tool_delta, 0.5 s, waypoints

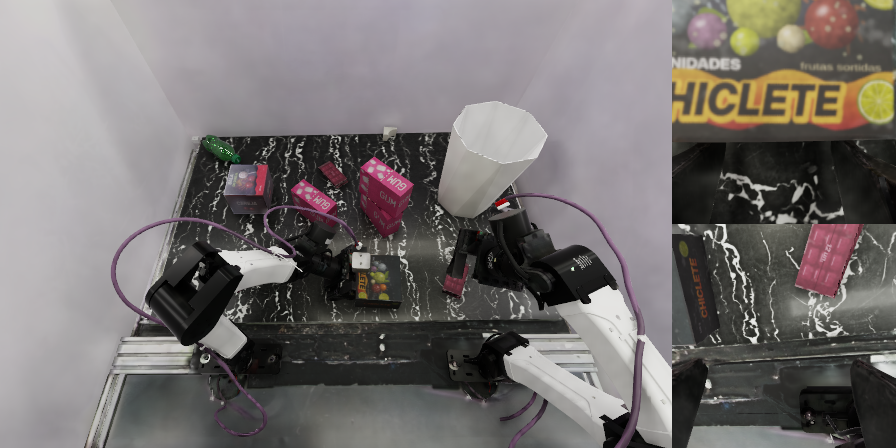R 283 653 263, -7 86 51, 97 17 -16, 92. L 26 815 297, 79 61 -8, -6 -6 -100, 70. Camera 850, -2 86 51, 100 2 0

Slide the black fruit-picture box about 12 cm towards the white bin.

L515486504505502503499
